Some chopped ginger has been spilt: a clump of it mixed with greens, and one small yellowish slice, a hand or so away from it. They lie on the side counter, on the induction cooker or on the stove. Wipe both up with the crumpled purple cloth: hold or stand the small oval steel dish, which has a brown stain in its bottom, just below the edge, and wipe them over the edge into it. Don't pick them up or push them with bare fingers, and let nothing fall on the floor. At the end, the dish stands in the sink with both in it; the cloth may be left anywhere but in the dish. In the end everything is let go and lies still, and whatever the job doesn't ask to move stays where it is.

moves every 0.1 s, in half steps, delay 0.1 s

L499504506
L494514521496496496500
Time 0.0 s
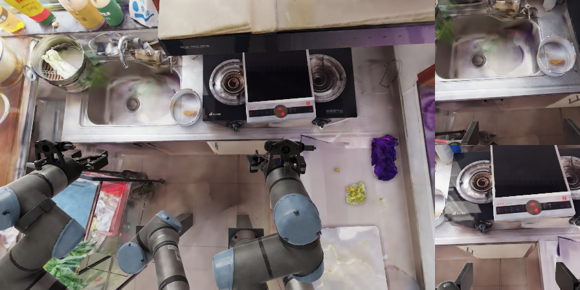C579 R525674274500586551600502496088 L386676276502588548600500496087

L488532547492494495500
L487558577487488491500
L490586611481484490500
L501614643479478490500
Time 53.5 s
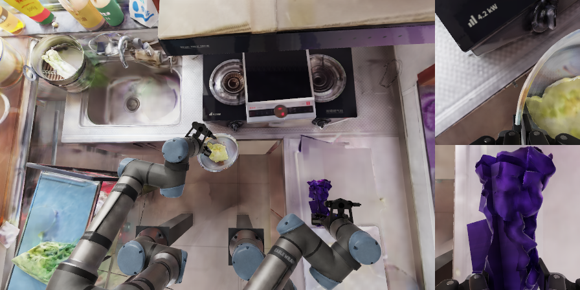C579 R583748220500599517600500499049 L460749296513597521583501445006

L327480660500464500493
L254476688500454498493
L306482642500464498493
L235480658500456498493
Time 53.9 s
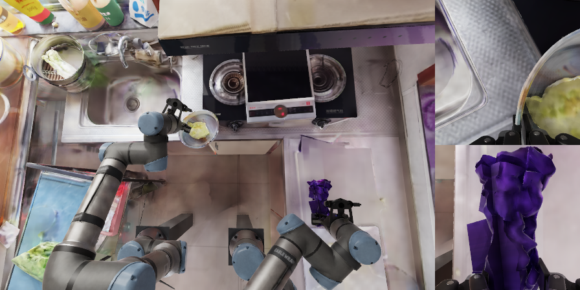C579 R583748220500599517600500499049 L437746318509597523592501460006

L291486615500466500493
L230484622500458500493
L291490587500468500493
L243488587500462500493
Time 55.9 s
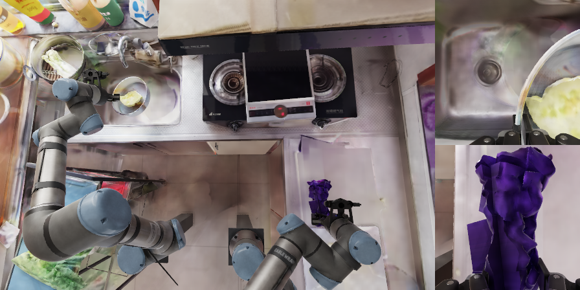C579 R583748220500599517600500499049 L361745348500597525600500498006

L493776597
L495732577
L504760566
L511768551
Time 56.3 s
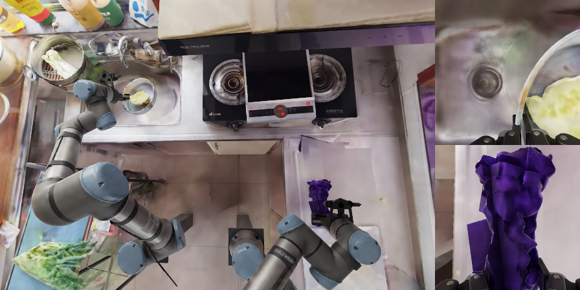C579 R583748220500599517600500499049 L359772358501597525600500498007

L511712535
L516704525
L515660513
L513614507
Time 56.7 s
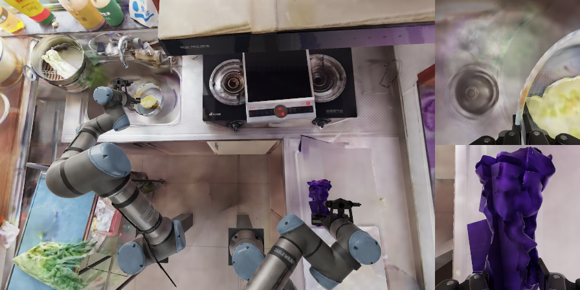C579 R583748220500599517600500499049 L360800363501597525600500498007

L510572503
L506538501
L504518502
L504508502
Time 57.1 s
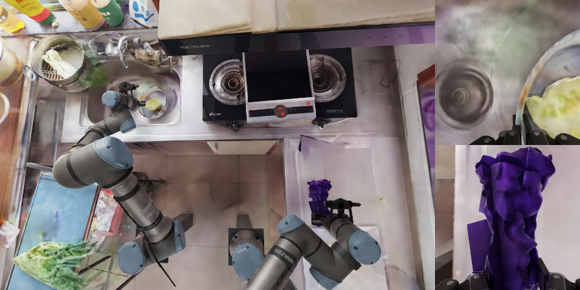C579 R583748220500599517600500499049 L361810364501597525600500498007

hold
hold
hold
hold
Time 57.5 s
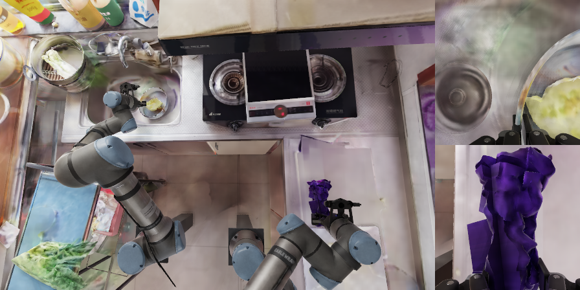C579 R583748220500599517600500499049 L362812364500597525600500498006

hold
hold
hold
hold
L498496500
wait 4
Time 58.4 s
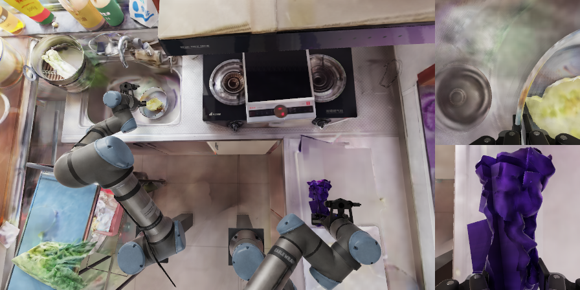C579 R583748220500599517600500499049 L362811364500597525600500498006

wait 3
R500512500 L502504500
R500524500 L500508500
R500536500 L500510500
R500544500 L500514498
R500548500 L502516498
R498548500 L500516498
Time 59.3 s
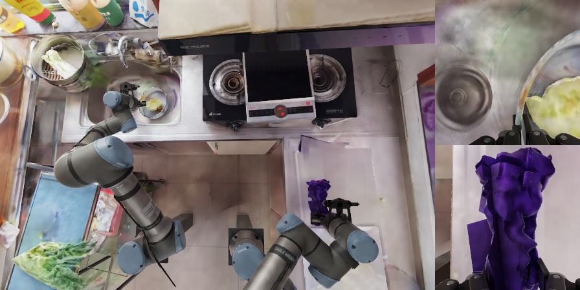C579 R583752220500598517600500499049 L361812364500597525600500498006

R498550500 L500516498
R498550500 L500516498
R500540500 L500514500
R500538500 L500512500
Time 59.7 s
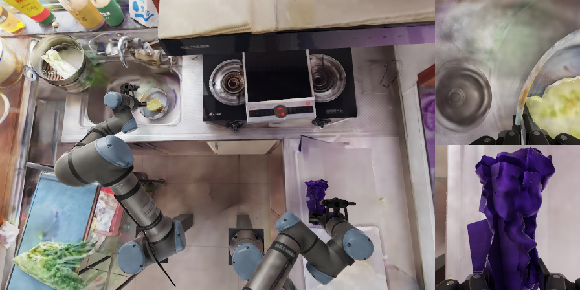C579 R583758220500598517600500499049 L361813364500597525600500498006

R500536500 L500512500
R500536500 L500510500
R498536500 L500510500
R498532500 L500510500
